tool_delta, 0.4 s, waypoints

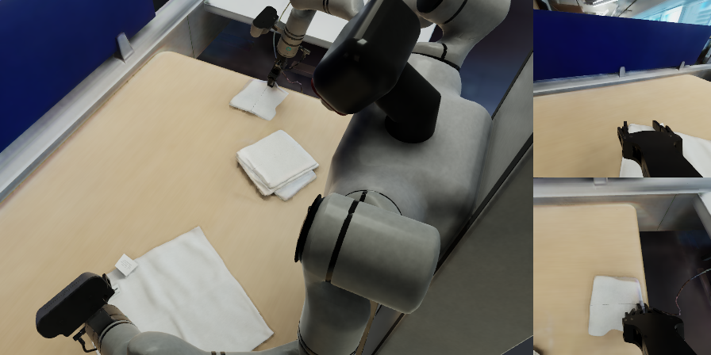R 17 851 1001, -28 95 14, 44 0 90, 9. L -337 743 294, -61 57 55, 67 -1 74, 64. Camera 878, 0 80 60, 100 0 0

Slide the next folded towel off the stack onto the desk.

R501488475500500500527
